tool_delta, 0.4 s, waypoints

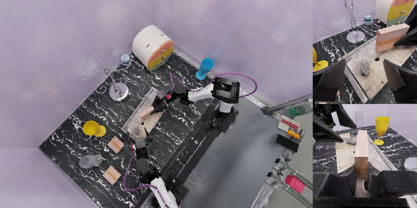R -20 880 215, -83 -6 -56, -56 2 83, 21. L -95 861 97, -26 3 96, 96 2 26, 90. Camera 1056, 1 96 28, 100 -1 0

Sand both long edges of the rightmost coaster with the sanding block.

R504504501498502499479 L502500503503503498501
